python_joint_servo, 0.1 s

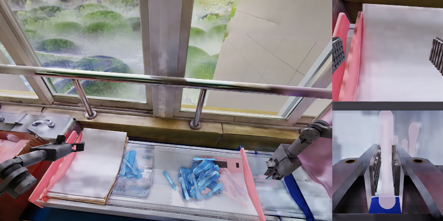R joints -70 38 45 -90 69 62 -53, 420 -510 50, -2 -1 -100, 100 -5 -2, 11. L joints 94 90 -74 -112 12 60 -38, 481 439 161, 72 0 -69, 0 -100 -1, 81. Torso joints 205. Base. Camera 58 4 808, 72 1 -69, 4 -100 3
right.servo_j([-1.224, 0.665, 0.777, -1.563, 1.207, 1.089, -0.924])
right.gripper.move(0.011)
left.servo_j([1.640, 1.578, -1.295, -1.948, 0.206, 1.047, -0.661])
left.gripper.move(0.081)
torso.move(0.205)
base.move(0.000, 0.000, 0.000)

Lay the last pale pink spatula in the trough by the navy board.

right.servo_j([-1.234, 0.686, 0.777, -1.529, 1.202, 1.072, -0.946])
right.gripper.move(0.010)
